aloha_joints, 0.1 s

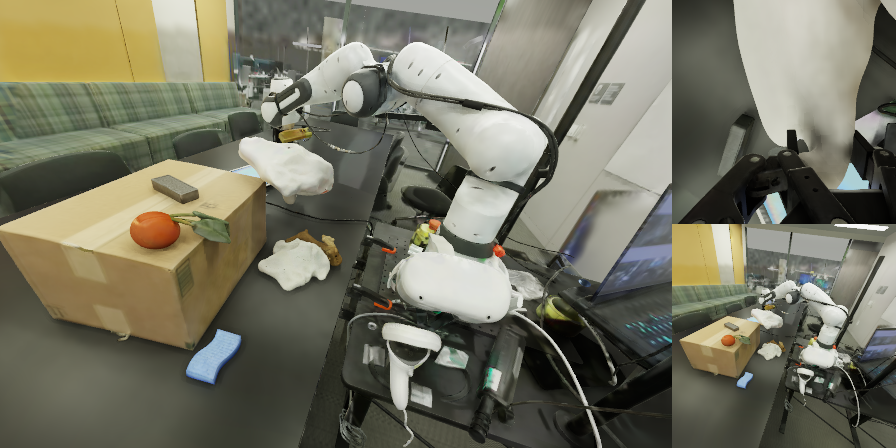R joints -24 66 -12 -53 2 126 4, 688 -445 221, 2 -20 -98, 56 81 -15, 45. Camera 193 564 614, 17 -83 -53, -95 -29 15
[-0.419, 1.159, -0.214, -0.918, 0.036, 2.197, 0.073, 0.51]

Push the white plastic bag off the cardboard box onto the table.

[-0.469, 1.157, -0.252, -0.952, -0.005, 2.255, -0.003, 0.06]
